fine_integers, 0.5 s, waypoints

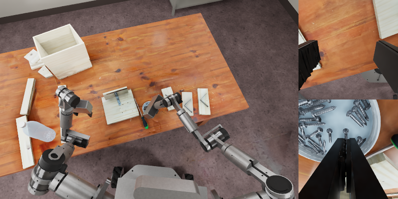R 456 97 23, 17 37 -91, -92 39 -1, 1. L 343 449 157, -1 0 -100, 1 -100 0, 72. Camera 52 52 1172, 38 3 -92, 10 -100 1
45615,9711,2337,-15317,23051,3136,136,34343,44896,15717,31407,141,-161,7183

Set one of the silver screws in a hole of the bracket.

45594,9596,3812,-22074,15418,2234,0,34349,44900,15718,31415,137,-164,7183
